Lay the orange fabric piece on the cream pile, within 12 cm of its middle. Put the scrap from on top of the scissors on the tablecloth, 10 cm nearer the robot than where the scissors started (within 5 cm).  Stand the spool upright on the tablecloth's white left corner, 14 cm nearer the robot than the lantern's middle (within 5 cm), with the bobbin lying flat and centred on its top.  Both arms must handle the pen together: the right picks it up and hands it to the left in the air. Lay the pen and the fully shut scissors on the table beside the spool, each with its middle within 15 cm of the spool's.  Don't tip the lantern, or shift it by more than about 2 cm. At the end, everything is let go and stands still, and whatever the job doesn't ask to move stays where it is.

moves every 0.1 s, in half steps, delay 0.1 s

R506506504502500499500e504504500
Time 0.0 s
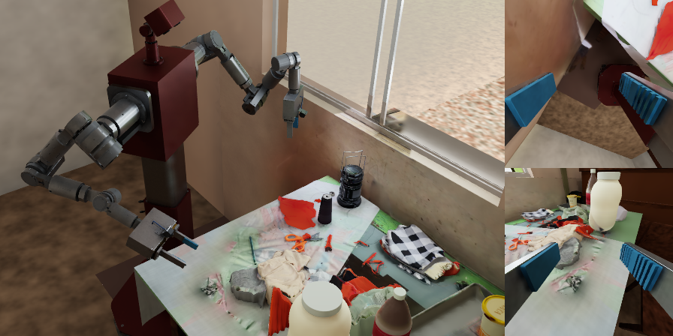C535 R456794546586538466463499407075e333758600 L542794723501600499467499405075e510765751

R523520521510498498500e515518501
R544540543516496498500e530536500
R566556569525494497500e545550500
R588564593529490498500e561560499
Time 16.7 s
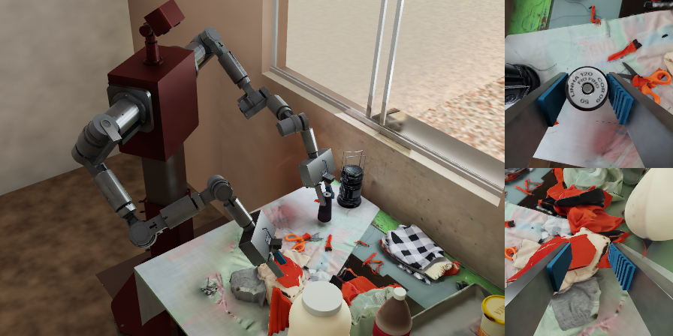C535 R523804541554583488478500402044e424766537 L568815637530592473435499424042e512748712

L500482500e511488507
L501494502
hold
hold
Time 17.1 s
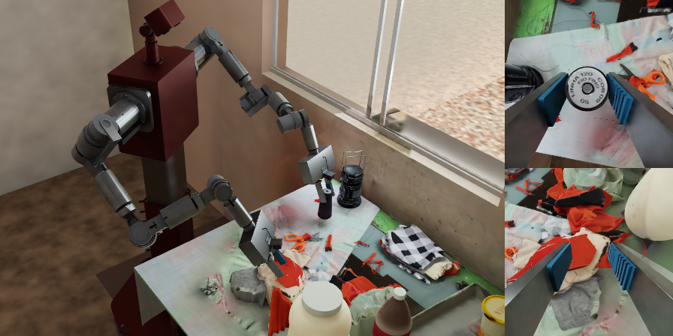C535 R523804541554583488478500402044e424766537 L568812637530592473435499424042e513747713

hold
L497500499e499504503
L488502502500502500500e496516506
L478504508499506503500e490530514
L471506513497508503500e486540520
L468506523497508503500e482548526
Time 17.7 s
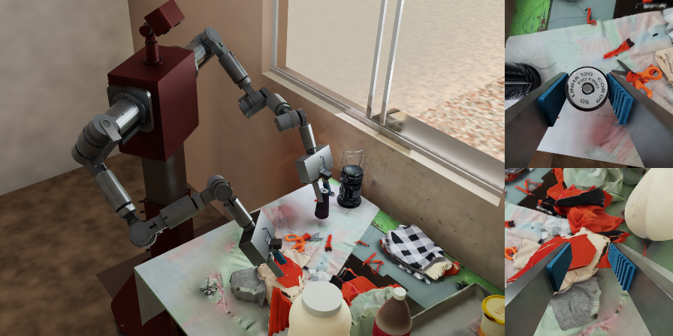C535 R523804541554583488478500402044e424766537 L565812638529591472433498426042e511751715

L469504537499508503500e476554528
L473502548499506503500e469558531
L477500564e464560535
L482500577497500499500e460560541
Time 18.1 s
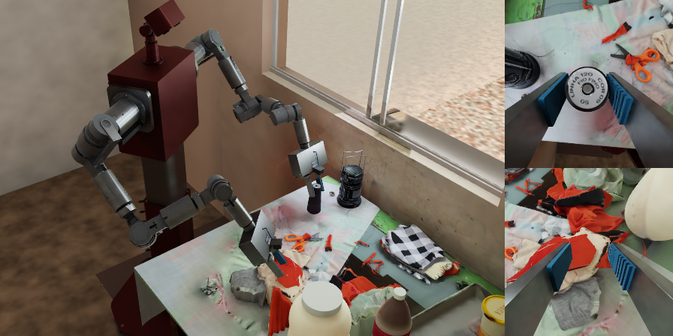C535 R523804541554583488478500402044e424766537 L558811649526591469429496430042e505764722

L485504591499496498500e456558542
L488502599502492499500e456550538
L488504599502492499500e458542535
L486502595504492499500e461536532
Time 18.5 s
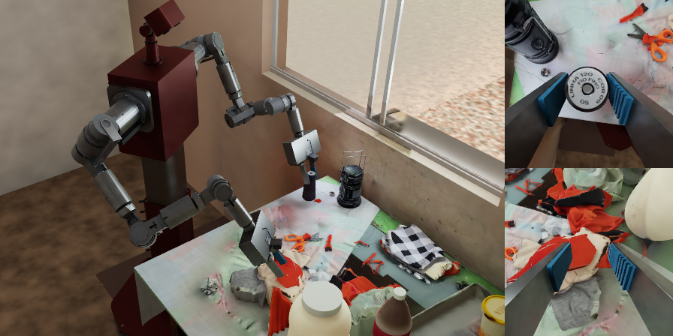C535 R523804541554583488478500402044e424766537 L556811666528591469431497427042e497774729

L486502582504492499500e467528527
L490502564504494499500e473520521
L495502538e485510512
L499500515e493504505
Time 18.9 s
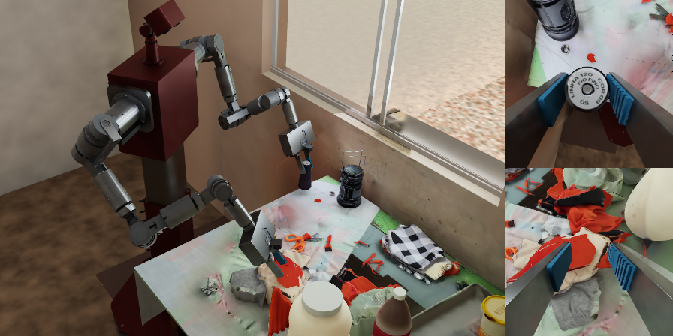C535 R523804541554583488478500402044e424766537 L554811682530591473435499424042e491779734

hold
hold
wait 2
L502512499
L504522499
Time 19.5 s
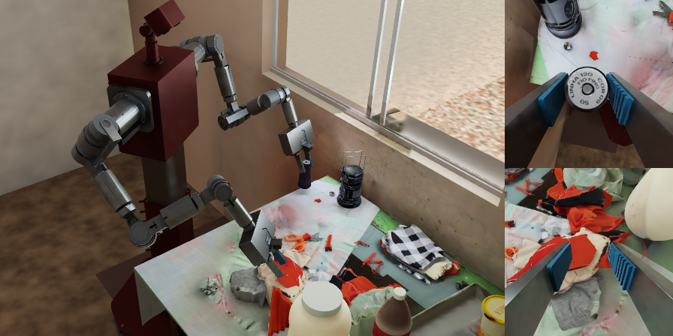C535 R523804541554583488478500402044e424766537 L554812683531591473435500424042e490780735

L504524500
L504522500
L502518499
L500514500
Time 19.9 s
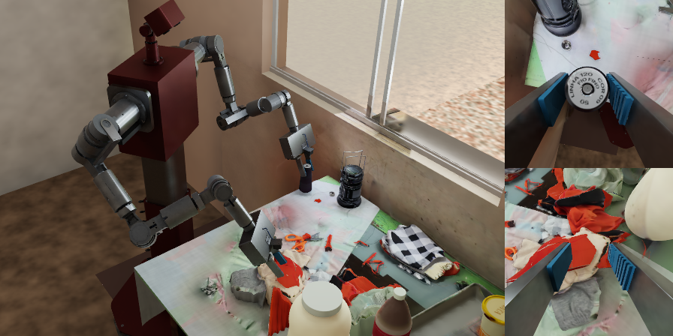C535 R523804541554583488478500402044e424766537 L555816683531591473435499424042e489781736

L500508500500498500514
L500502500500498500511
hold
hold
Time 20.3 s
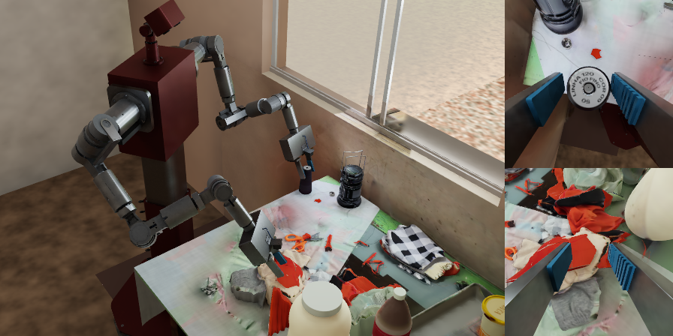C535 R523804541554583488478500402044e424766537 L555817683531591474435500424053e489781736

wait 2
L507490495
L511482489
L514478486
L513480489
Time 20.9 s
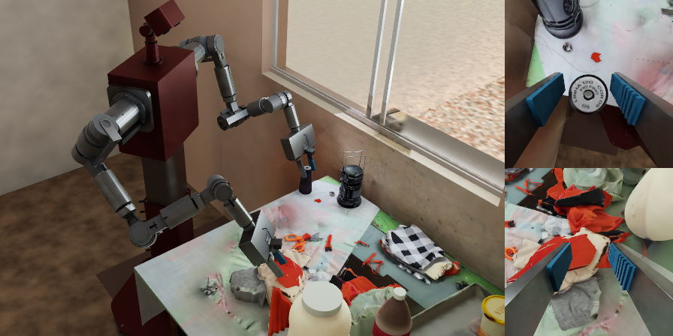C535 R523804541554583488478500402044e424766537 L557815682531591474435500424053e490780735

L514480491
L513480489e523484500
L513480489e525484499
L514480491
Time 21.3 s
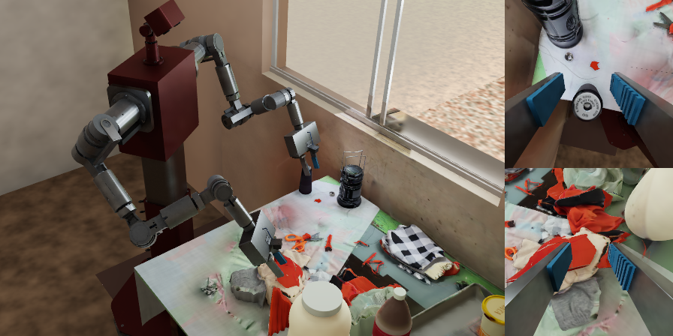C535 R523804541554583488478500402044e424766537 L560810679531591473436500424053e495776733

L508490493
hold
hold
hold
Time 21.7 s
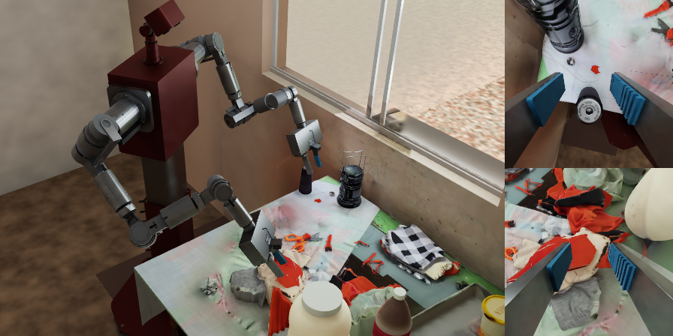C535 R523804541554583488478500402044e424766537 L561809678531591474436500424053e497775732

hold
L510508498500494500500e500500500
L535532498497476499500e497502497
L563560498496458495500e493504492
L575576500497454491500e492502490
L567580503498458488500e492502490
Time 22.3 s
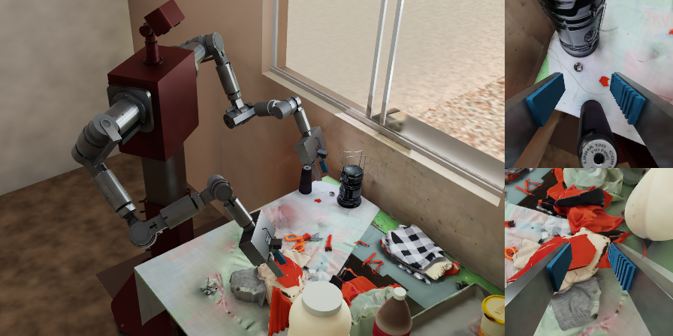C535 R523804541554583488478500402044e424766537 L571818678539590480455499411053e496775731

L552568502498468488500e495502491
L530544501497482493500e496502495
L511516500499494496500e497500499
hold
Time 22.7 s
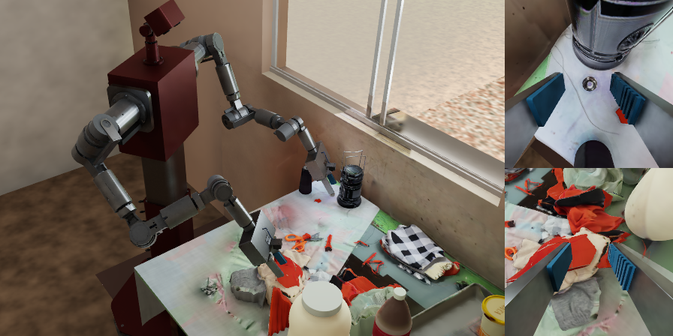C535 R523804541554583488478500402044e424766537 L579831679548587487474500403053e495775729

hold
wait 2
L503510497500500500495
L506520493500500500495
L505514496500500500492
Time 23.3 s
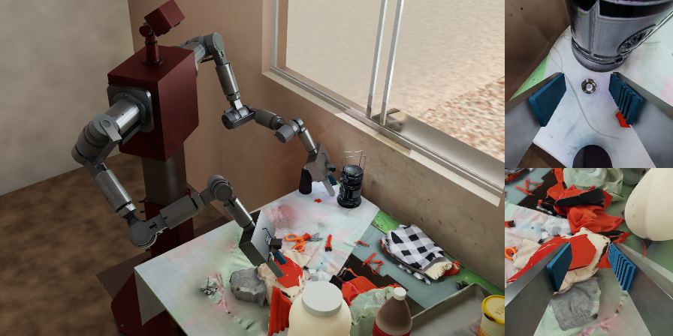C535 R523804541554583488478500402044e424766537 L580833678548587487474500403049e495775729

L504514499500500500492
L501518497500500500492
L501512497500500500492e511496511
L502510499500500500492e511496513
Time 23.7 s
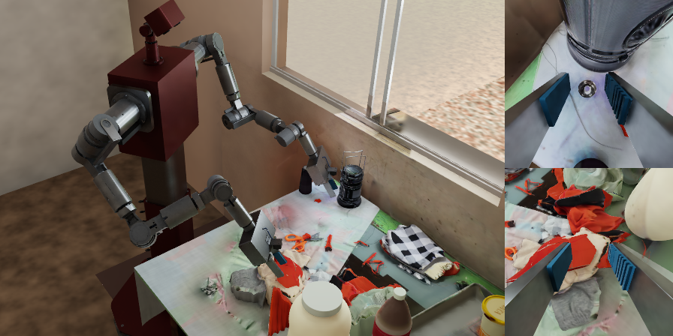C535 R523804541554583488478500402044e424766537 L581835677548587487474500403039e495775729

L500512500500502500494
L500508500
L500502500500500500492
L500500500500500500495
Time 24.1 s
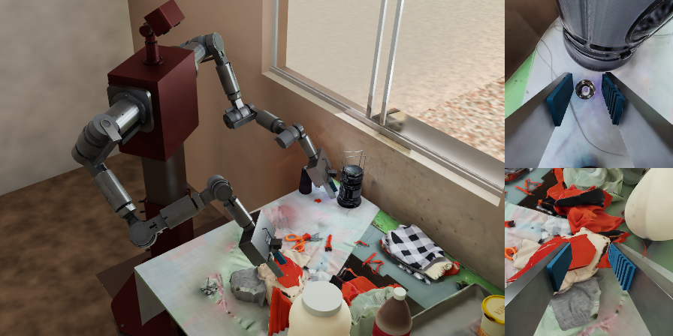C535 R523804541554583488478500402044e424766537 L581837677548587486474499404031e497775730

L500500500500500500492
L500500500500500500495
L500500500500500500492
L500500500500500500492
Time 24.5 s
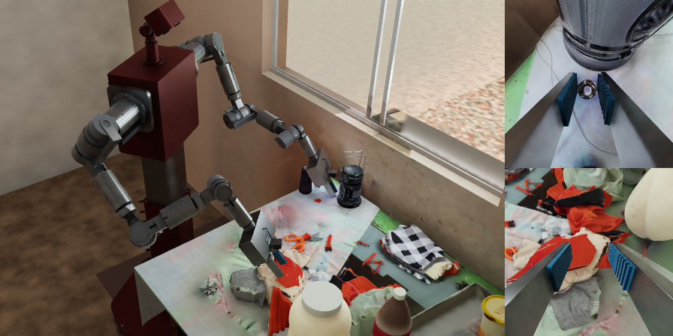C535 R523804541554583488478500402044e424766537 L581837677548587486474499404021e497775730

L500500500500500500492
L500500500500500500495
L500500500500500500495
L496488501500500500506
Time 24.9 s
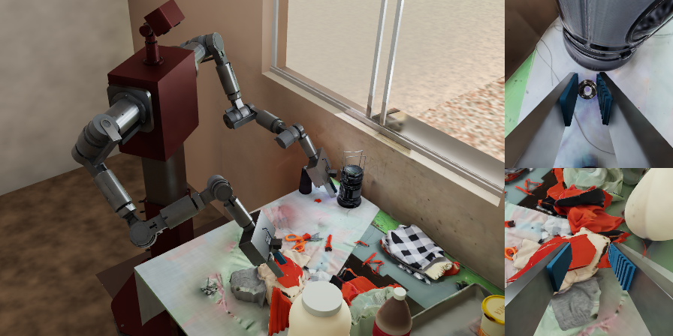C535 R523804541554583488478500402044e424766537 L581837677548587486474499404021e497775730

L494476502
L496482501
L496482501
L494476502
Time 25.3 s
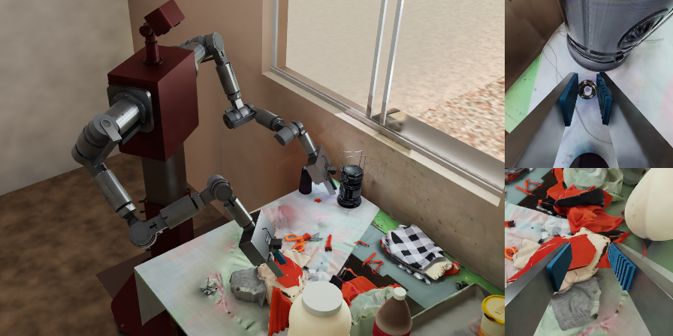C535 R523804541554583488478500402044e424766537 L580833677548587486474499403021e496775730

L496482501
L498492501e509496507
Le507496508
hold
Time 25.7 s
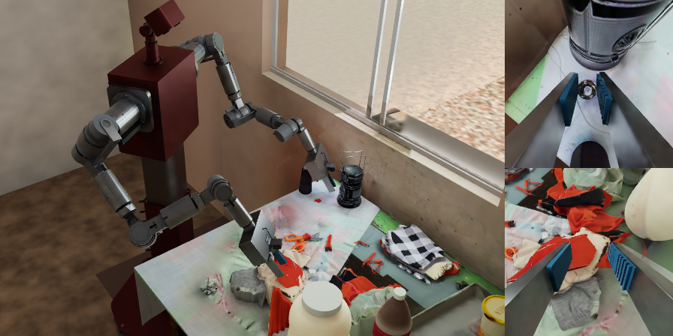C535 R523804541554583488478500402044e424766537 L579830677548587487474500404021e497775731

hold
hold
L497492499e500500500
L489472498e499500498
L476450498502500499500e495502498
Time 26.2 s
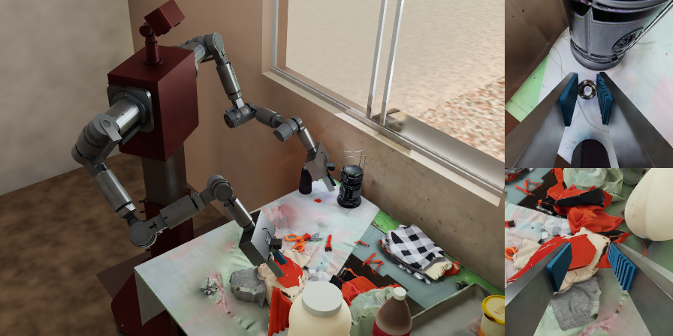C535 R523804541554583488478500402044e424766537 L578828678548587487474500403021e497775732

L465432502e494504496
L455424506500498500500e492504496
L452428514e493506498
L453434517500498500500e493504498
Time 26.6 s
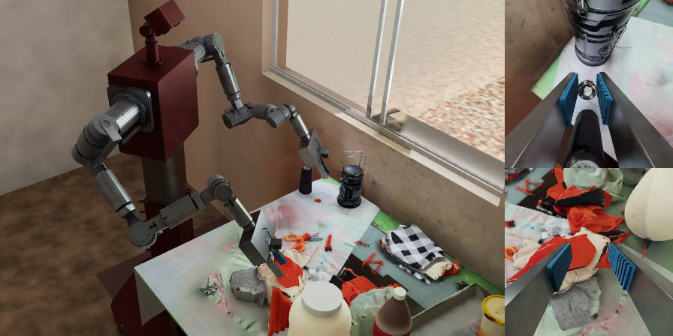C535 R523804541554583488478500402044e424766537 L571814679548587488475500403021e496775731

L459450517e495504498
L474470512e496502500
L491490503e500500500
hold
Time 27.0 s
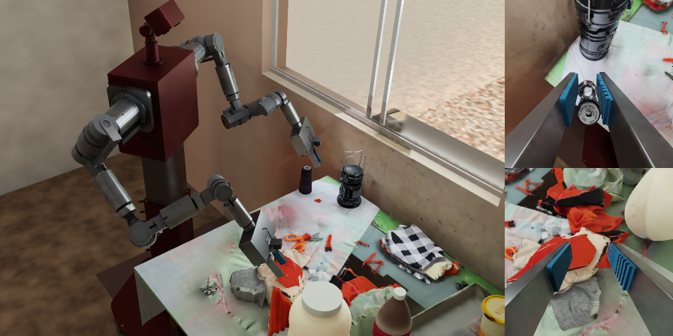C535 R523804541554583488478500402044e424766537 L564805681549587488476500403021e495776731

hold
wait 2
L488502502
L477504506
L479504506
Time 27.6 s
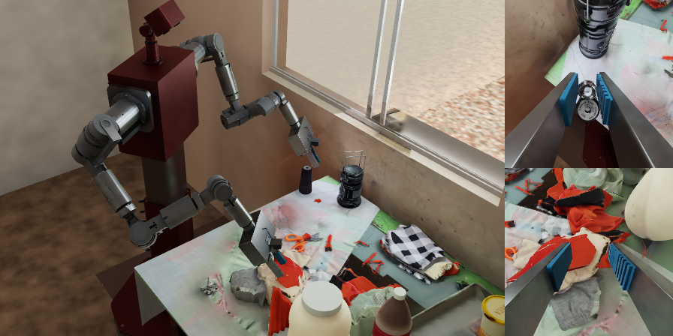C535 R523804541554583488478500402044e424766537 L562805681548587488475500403021e494777731

L480506503
L478510504
L486508503
L491508503
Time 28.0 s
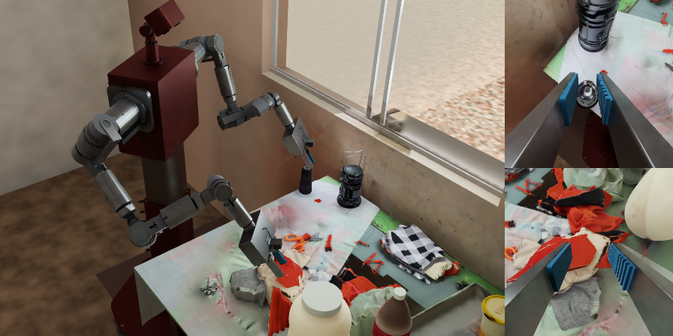C535 R523804541554583488478500402044e424766537 L557807682548587488475500403021e491779732

L487510505e497504514
L492506501e502502512
L498506501
L500510500
